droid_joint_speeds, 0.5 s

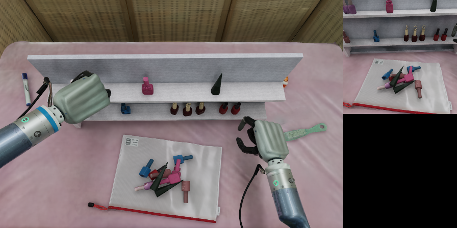R joints 42 -78 1 -105 -46 80 -13, 435 -218 152, 27 81 -53, 95 -13 28, 21, tips -26 96 110, -47 120 133, -43 80 86, -55 81 70, -70 83 57. L joints -55 -44 -23 -105 81 26 49, 493 183 291, 45 22 -87, 43 -90 0, 11, tips 4 96 113, 22 113 137, 25 80 89, 38 82 73, 54 83 61. Camera 222 -27 857, 36 1 -93, 2 -100 0

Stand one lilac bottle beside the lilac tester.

[0.00, 0.00, 0.00, 0.00, 0.00, 0.00, 0.00, 0.73, 0.000, 0.000, 0.000, 0.000, 0.000, 0.000, 0.000, 0.000, 0.000, 0.000, 0.000, 0.000, 0.000, 0.000, 0.000, -0.06, -0.16, 0.14, 0.49, 0.79, 0.22, -0.84, 1.00, 0.000, 0.000, 0.000, 0.000, 0.000, 0.000, 0.000, 0.000, 0.000, 0.000, 0.000, 0.000, 0.000, 0.000, 0.000]
